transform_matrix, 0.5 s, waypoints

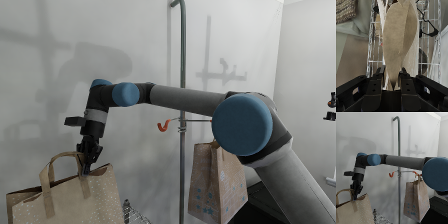R 660 388 298, -21 36 -91, 98 11 -18, 18. Camera 44 609 596, 71 -68 -17, -69 -72 1
matrix: -0.041 0.978 -0.205 0.660 0.926 0.115 0.359 0.388 0.375 -0.175 -0.910 0.298; gripper: 0.018

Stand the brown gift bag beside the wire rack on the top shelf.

matrix: -0.041 0.979 -0.201 0.660 0.927 0.113 0.358 0.388 0.373 -0.172 -0.912 0.298; gripper: 0.085
